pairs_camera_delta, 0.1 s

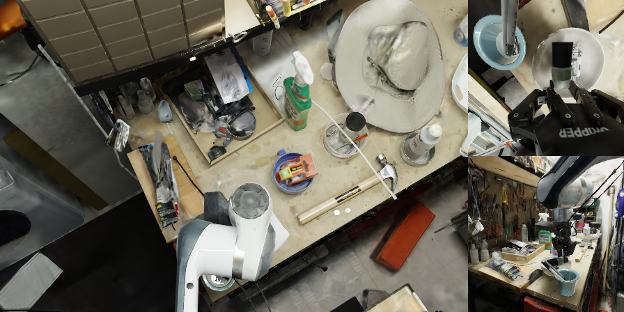R 41 182 1210, 3 30 95, 1 -95 30, 38. Camera 1273, 0 -30 -95

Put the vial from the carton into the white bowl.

position x=-1 y=+4 z=+12 rotation rx=+0.0 ry=-1.9 rz=+0.0 grip=-37
